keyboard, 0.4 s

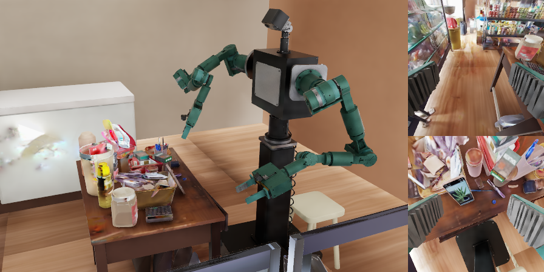R -94 644 1802, -41 91 0, 4 1 100, 74. L 151 700 1278, -89 35 -30, -33 -2 94, 80. Camera 948, 0 34 94, 100 0 0

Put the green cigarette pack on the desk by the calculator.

R> a117 f119 w93 e35 x1
